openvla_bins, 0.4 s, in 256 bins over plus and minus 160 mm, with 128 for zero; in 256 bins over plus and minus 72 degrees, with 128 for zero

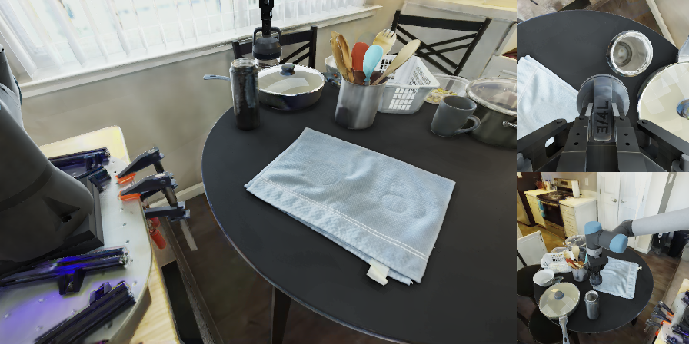R 20 -361 621, 3 72 69, 1 -69 72, 18. Camera 484, -4 -72 -69

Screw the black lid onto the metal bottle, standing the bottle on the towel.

129 128 128 129 129 128 1
